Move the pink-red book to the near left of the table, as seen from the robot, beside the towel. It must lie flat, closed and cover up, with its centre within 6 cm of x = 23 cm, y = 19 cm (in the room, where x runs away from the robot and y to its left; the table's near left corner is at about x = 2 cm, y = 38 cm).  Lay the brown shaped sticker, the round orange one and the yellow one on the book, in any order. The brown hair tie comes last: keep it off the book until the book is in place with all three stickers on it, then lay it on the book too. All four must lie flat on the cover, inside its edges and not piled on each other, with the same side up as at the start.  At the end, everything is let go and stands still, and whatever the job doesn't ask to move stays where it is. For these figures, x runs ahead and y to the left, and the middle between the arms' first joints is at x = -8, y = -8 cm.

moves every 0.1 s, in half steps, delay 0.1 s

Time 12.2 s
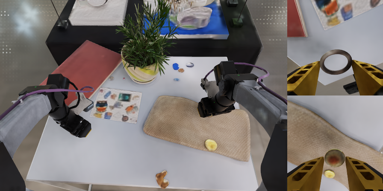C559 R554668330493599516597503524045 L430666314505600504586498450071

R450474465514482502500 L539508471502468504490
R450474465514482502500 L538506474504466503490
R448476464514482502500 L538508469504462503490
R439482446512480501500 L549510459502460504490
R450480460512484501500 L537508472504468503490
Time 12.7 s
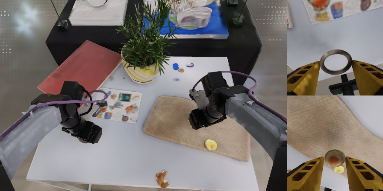C559 R544668319491598515593503536045 L440666307504600504594498465071

R454480463514488502500 L535510473502464504490
R454484459513488503500 L537510467502462504490
R442486444512486501500 L549510459502460504490
R452484459513490503500 L534510469502466504490
R474482484513496503500 L536512466502460504490
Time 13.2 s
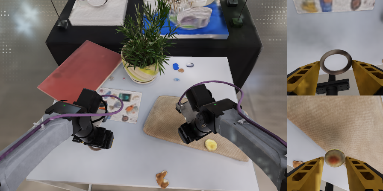C559 R533667308490598514587502549045 L451665301503600505598498481071

R495484503511502503500 L543516457502454504490
R500486509511504503500 L546516454503458505490
R500486509511504503500 L541538461502460504490
R500486509511504503500 L530560471503460505490
R500486509511504503500 L522566477503466505490
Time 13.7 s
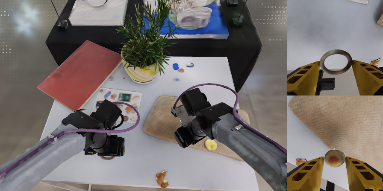C559 R531667306489598515586502551045 L461667292502600504600498500071

R499486507510504502500 L512566492505474504490
R500490504507502501500 L503564505506482504490
R501496502 L498558510506488504490
L497552508505492504490
L496542506505496504490
